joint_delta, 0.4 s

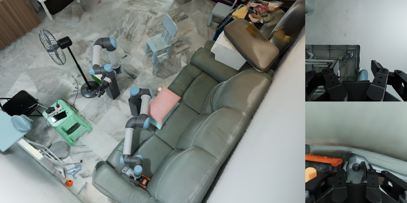R joints -324 -14 20 -110 -99 14, -721 -890 491, -29 -2 -96, -34 94 9, 30. L joints -314 -97 92 6 120 90, -376 -149 992, -96 -27 0, 0 0 100, 63. Camera -780 -1187 2771, 34 29 -89, 64 -77 0

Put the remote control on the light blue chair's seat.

R500501496502500500470 L500500500500500500501
